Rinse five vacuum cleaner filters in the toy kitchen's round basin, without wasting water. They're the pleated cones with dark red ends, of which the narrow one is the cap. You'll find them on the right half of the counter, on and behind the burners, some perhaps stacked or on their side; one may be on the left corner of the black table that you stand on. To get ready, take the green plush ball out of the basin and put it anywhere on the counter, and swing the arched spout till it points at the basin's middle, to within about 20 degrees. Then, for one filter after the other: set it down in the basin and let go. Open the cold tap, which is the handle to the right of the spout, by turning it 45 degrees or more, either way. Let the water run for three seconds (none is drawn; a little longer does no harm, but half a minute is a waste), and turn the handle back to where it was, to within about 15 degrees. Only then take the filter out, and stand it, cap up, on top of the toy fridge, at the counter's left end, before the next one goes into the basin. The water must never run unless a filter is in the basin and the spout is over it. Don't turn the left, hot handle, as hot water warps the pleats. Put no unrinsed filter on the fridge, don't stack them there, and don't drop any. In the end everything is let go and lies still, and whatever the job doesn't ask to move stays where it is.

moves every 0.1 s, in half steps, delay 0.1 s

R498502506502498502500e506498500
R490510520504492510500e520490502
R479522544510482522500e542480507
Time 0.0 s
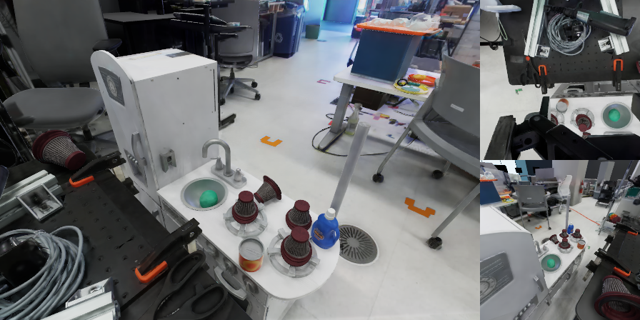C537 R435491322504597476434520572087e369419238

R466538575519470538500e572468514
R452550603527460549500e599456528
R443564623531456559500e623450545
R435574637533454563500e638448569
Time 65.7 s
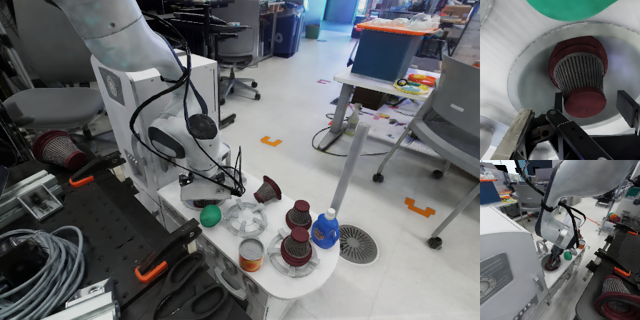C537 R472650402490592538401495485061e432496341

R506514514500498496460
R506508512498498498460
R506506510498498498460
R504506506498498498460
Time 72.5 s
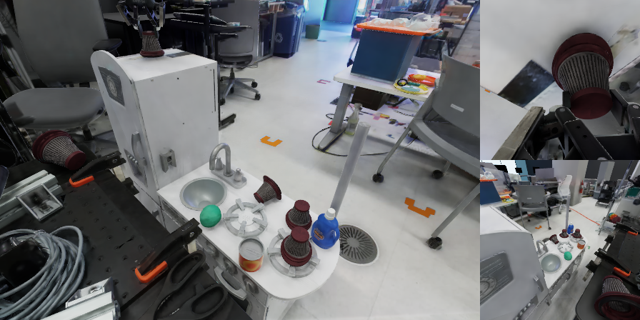C537 R427542472498594534400498498046e390454340

R487498534506498496490
R487498534506498496490
R487498534506498496490
R489498532506500496490
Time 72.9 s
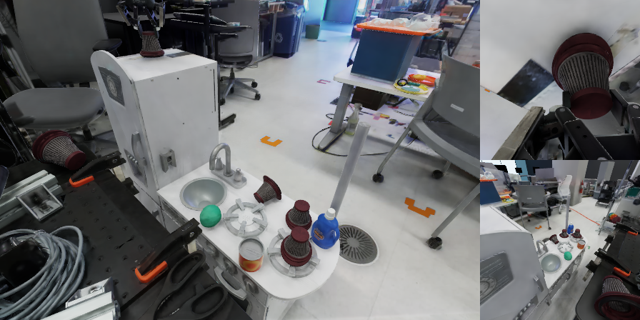C537 R427542472498594535400498498046e390455340

R491498526
R494498518
R494498510
R492500506
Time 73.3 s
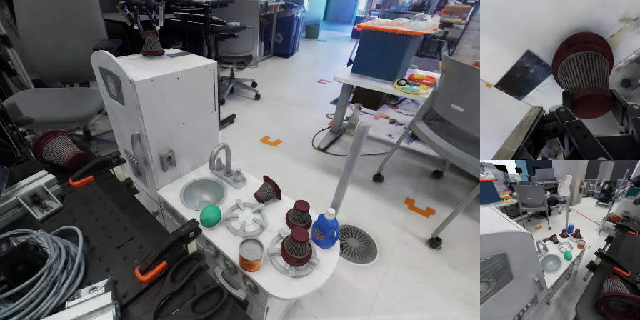C537 R426542475499593536400500498046e390457341

R492500504
R490502502
R490502502
R496502498
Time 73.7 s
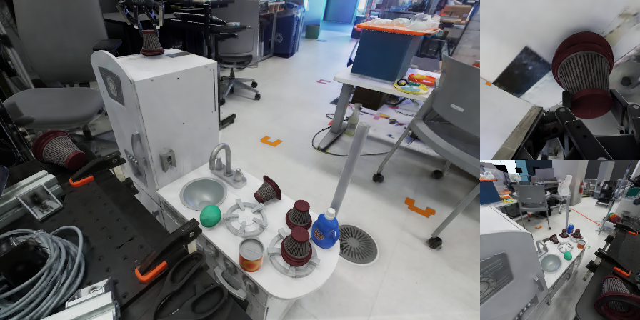C537 R425542477499593537400500498046e390457341

R506502492
R512502490
R512502490
R512506490
R510508490
R510510490
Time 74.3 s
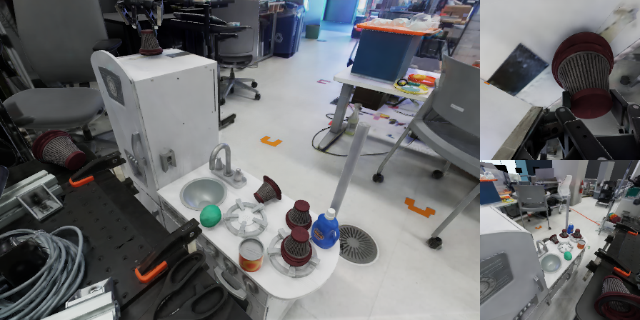C537 R424542477499593538400500498046e390458341

R508510490
R506510490498500498533
R506510490498500498533
R506510490498498498533
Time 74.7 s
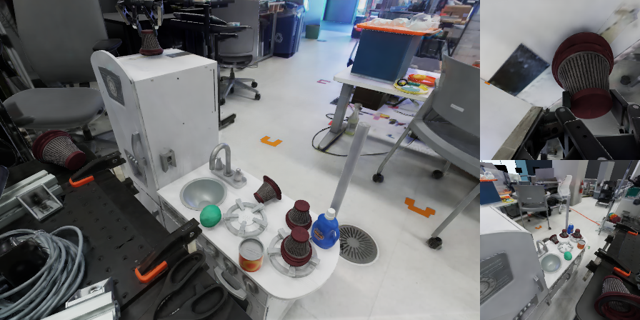C537 R425542477499593538400500498050e390458341

R504504494498498498524
R502498498500498500516
R500494500500498500507
R498494500
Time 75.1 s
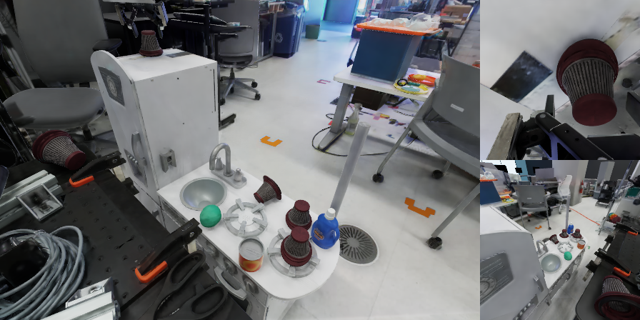C537 R425544476500593537400500499078e390458341

R498494500
R498494500
R498494500
R498494500
R496494500
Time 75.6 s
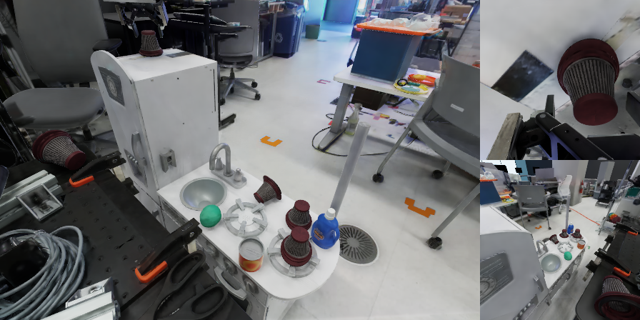C537 R426543476500593537400500498078e390458341

R496496500
R498474492502500502500
R498454482504502502500
R501428466506502502500
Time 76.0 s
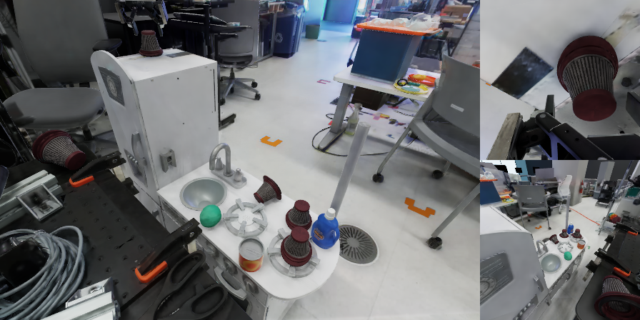C537 R426542476500593537400500498078e390456341

R503410448508504504500
R518430428510504504500
R532456409510504506500
R540484399508504506500
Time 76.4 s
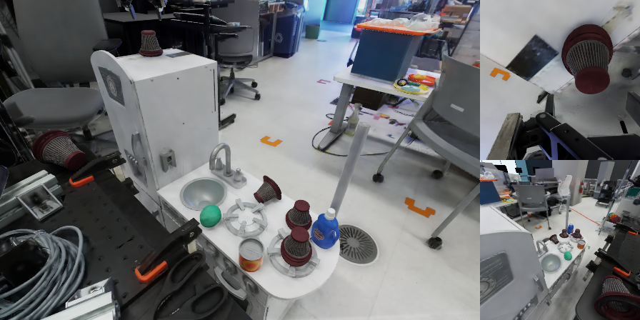C537 R428529472500591542400501499078e389447336

R546502395508504508500
R546508397510504508500
R546508399510504506500
R528506421508504506500
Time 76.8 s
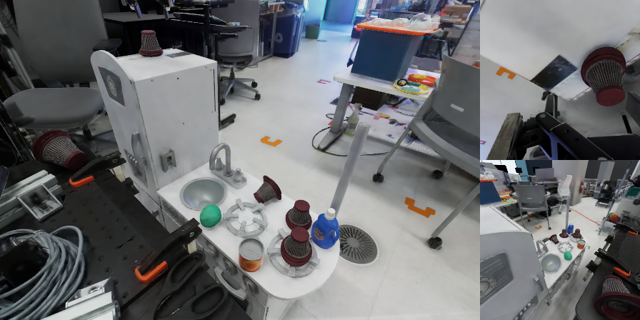C537 R436528462500589545400500501078e389438330

R524502423510504506500
R526500425512504508500
R536500419512504508500
R531500433510502506500
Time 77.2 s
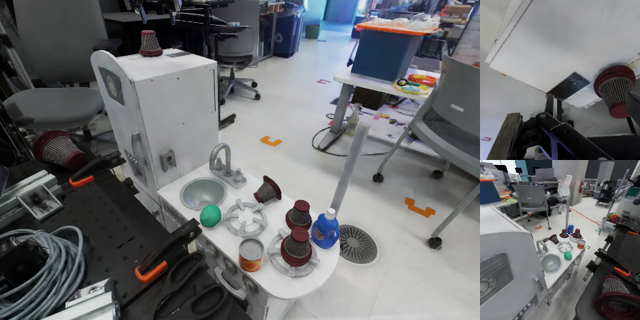C537 R444530450500588548400499502078e392431324

R534496431510502506500
R538496429512504506500
R546496423512504506500
R537496437510504506500
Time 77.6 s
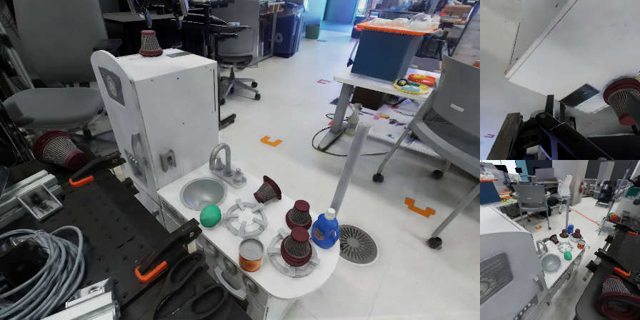C537 R450531440500586551400498503078e395426319

R539496435510504506500
R541498433512504504500
R548502427512504504500
R539502439510504504500
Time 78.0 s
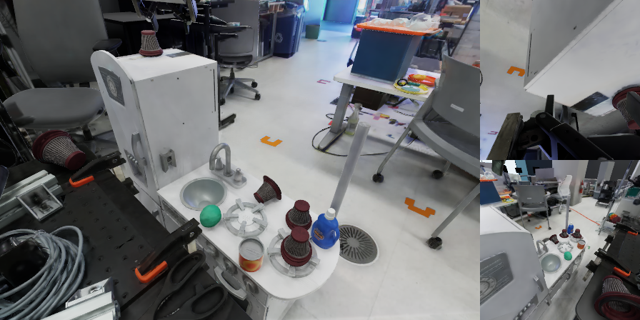C537 R457532430499584554400496504078e399422314

R543504439508504504500
R545506437508506502500
R550510431508506502500
R541506443508506502500
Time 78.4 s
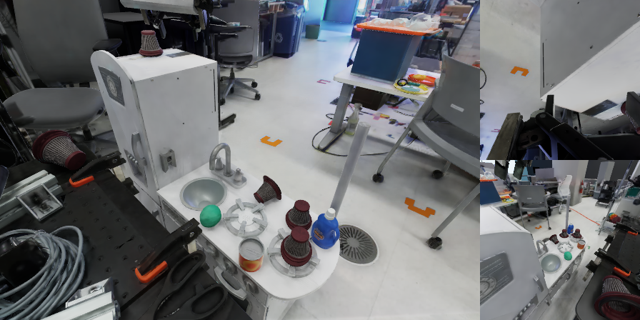C537 R464535421498583556400495505078e403420311

R545510443508504502500
R545514441508504502500
R551520435506504504500
R541514449506504504500
